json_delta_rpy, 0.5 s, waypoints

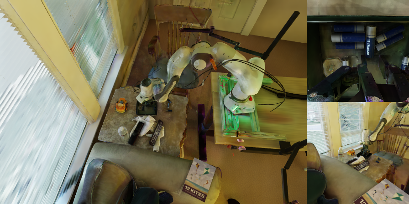R 635 -2 25, -1 1 -100, -100 -5 1, 26. Camera 519 729 1494, 5 -46 -89, -100 -10 0

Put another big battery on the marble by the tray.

{"arm": {"position": {"x": 2.8, "y": -7.8, "z": -2.0}, "rotation": {"roll": -0.6, "pitch": -0.7, "yaw": 0.2}}}
